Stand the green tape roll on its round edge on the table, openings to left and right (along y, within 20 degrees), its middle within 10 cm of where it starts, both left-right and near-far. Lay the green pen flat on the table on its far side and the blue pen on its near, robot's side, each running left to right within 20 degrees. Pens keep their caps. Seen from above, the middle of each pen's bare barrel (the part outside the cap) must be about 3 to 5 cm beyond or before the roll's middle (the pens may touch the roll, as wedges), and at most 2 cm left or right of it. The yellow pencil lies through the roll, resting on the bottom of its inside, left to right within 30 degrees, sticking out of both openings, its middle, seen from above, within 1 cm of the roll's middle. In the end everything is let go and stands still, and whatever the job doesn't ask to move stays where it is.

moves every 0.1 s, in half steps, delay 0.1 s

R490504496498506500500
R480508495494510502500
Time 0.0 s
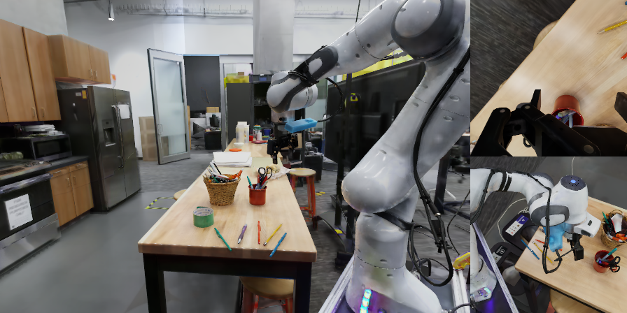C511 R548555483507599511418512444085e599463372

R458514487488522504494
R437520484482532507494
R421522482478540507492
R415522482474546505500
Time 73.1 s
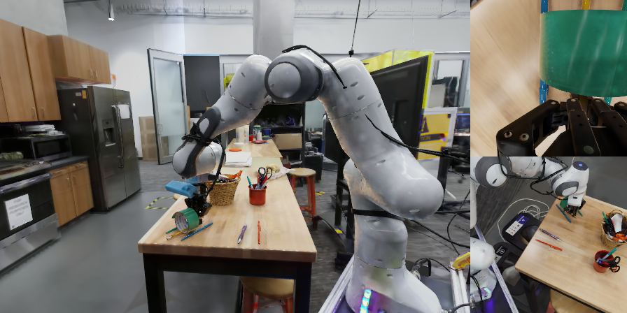C511 R462609463500600500422500563006e536481395

R502496498
R502496496
R502496496
R502496496
R502496496
R502496496
R502496496
R502496496
R502498496
R504498496
R504500496
R504500498
R504500498
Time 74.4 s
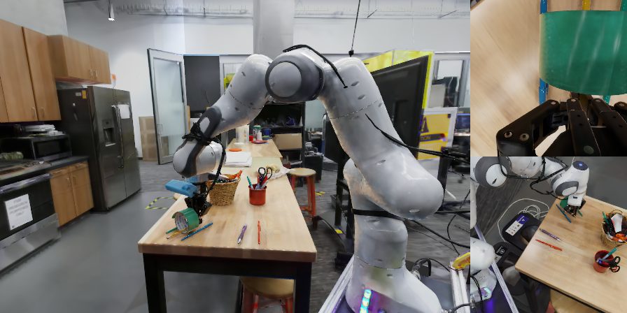C511 R462609463500600500423500563006e536480395

hold
hold
hold
hold
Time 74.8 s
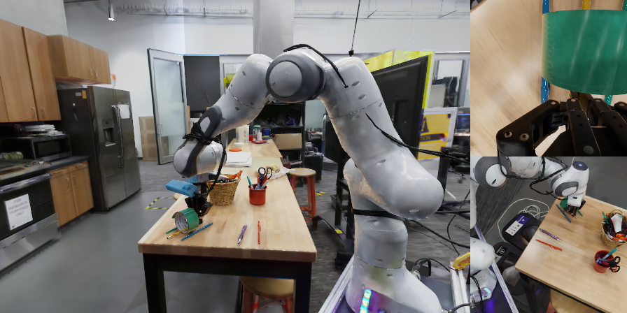C511 R463609463500600500423500563006e537480395

R500500500500500498519
R500500500500500498519
R500500500500500498518
R500500502500500498509
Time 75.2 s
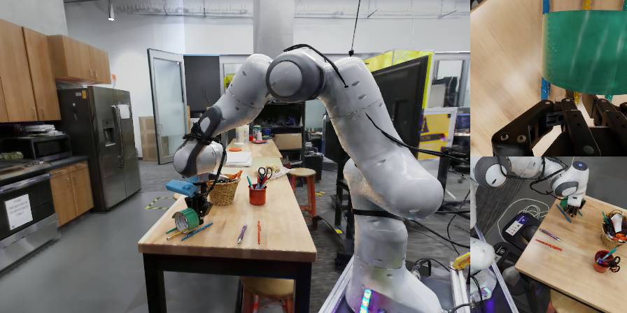C511 R463609463500600500423500563024e537480395

hold
hold
hold
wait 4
R500482504
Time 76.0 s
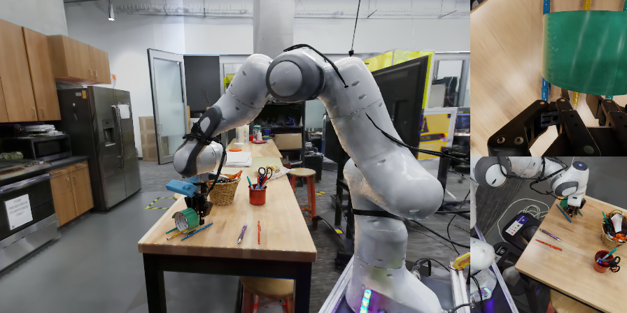C511 R463609463500600500422500563025e537480395

R502464506
R504422508500502500510
R508384510500502502510
R510356506498502502518
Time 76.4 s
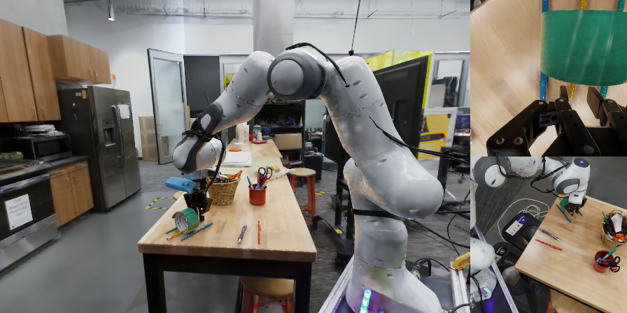C511 R463602465501600500422501562035e540478396

R512344500498504502510
R512370496498504502513
R510400494498504502505
R506446492
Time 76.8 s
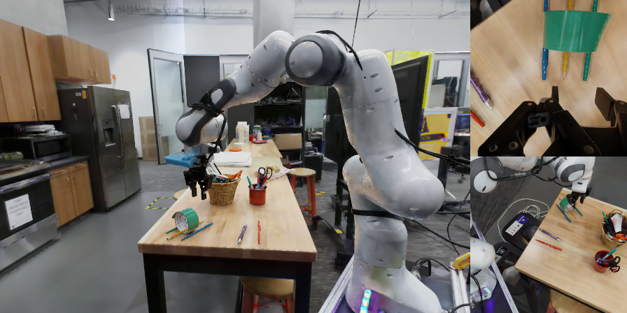C511 R464582466501600500422500563048e549472396

R504478492
R500498494
R500504494
R498504494
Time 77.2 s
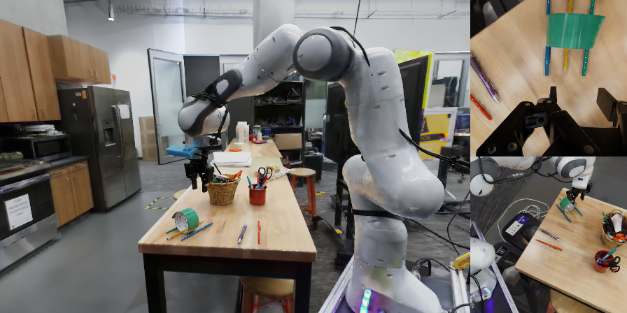C511 R464577466500600499422501563050e553470396

R500504496
R500504498
R500506500
R502506500
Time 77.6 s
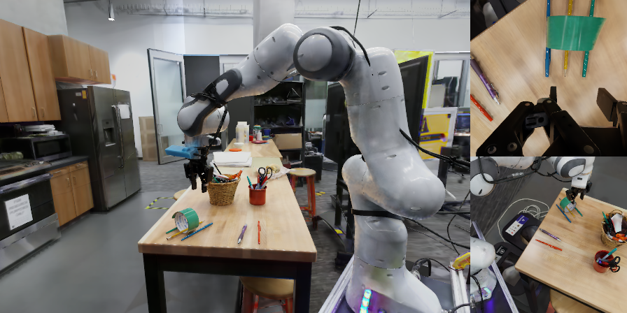C511 R464577465500600499423501564050e553470396

R502506500
R500504502
hold
hold
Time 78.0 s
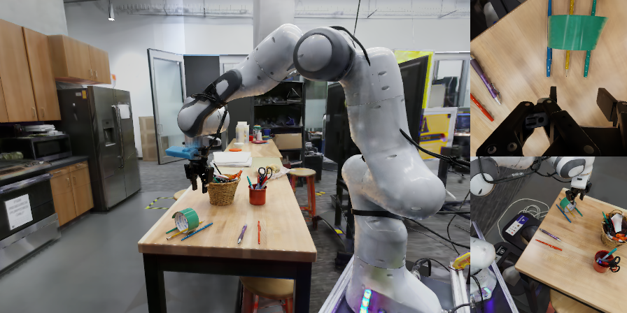C511 R465578465501600499423501564050e552470395

hold
hold
hold
hold
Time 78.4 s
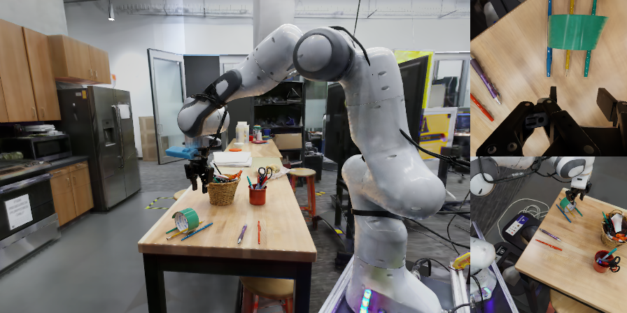C511 R465578465501600499423501564050e552470395

hold
hold
hold
hold
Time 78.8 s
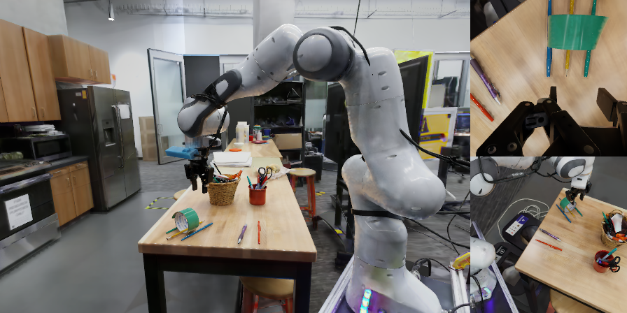C511 R465578465501600499423501564050e552470395

hold
hold
hold
hold
